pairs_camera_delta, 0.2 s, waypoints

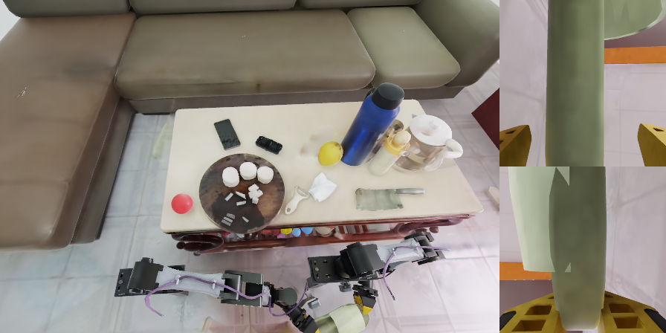R 449 572 942, -29 88 -38, -6 38 92, 16. L 241 627 901, 71 67 -21, 8 -37 -93, 71. Camera 1290, 0 -53 -85

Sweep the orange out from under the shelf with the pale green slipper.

R: grip=-16 | L: position x=-2 y=+4 z=+4 rotation rx=+0.3 ry=-1.0 rz=-0.3 grip=+1
